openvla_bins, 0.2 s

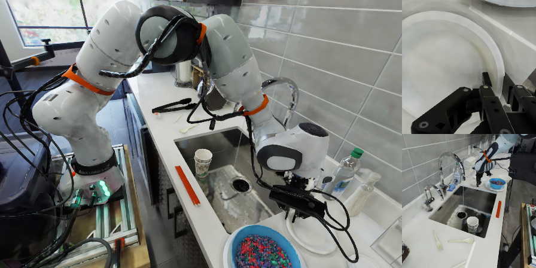R 305 282 672, 7 86 51, -81 -25 53, 19. Camera 774, 5 -83 -55

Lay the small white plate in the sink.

128 118 122 119 133 118 1
